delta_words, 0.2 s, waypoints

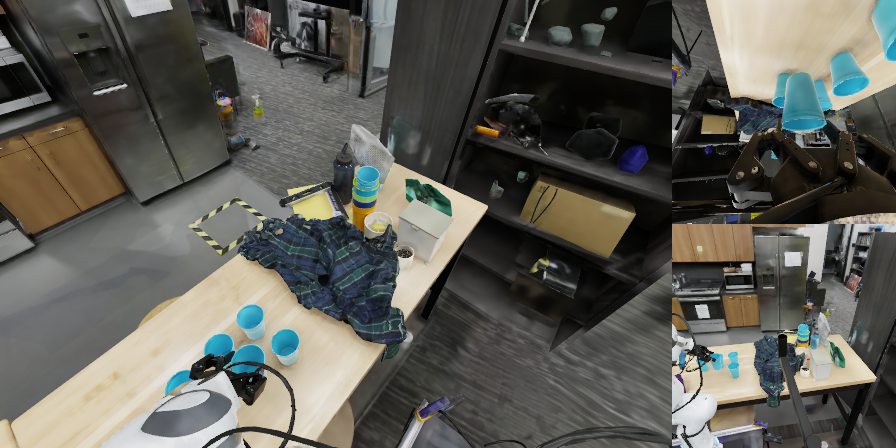R -186 707 246, 25 70 67, -93 -1 36, 73. Camera 904, 1 73 68, 100 -1 0

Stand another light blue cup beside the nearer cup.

R right 2 down 67 near 9 tipnear 1 ccw 2 close 13
